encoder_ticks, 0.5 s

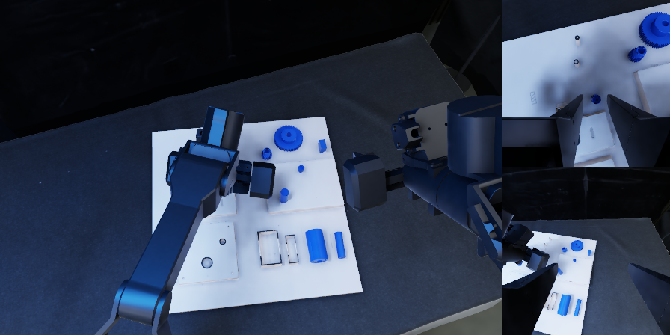R joints 0 71 73 -44 0 1, 355 -252 268, 75 0 -66, -1 -100 -2, 86. L joints -32 137 118 -44 -3 -6, 491 -47 51, 41 -20 -89, -43 -90 0, 29. Camera 150 11 771, 42 -14 -90, -30 -95 0
2044,2852,2878,1549,2045,2058,86,1684,3609,3393,1551,2013,1984,29

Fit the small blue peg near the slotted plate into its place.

2044,2852,2878,1549,2045,2058,86,1680,3633,3433,1527,2012,1987,29
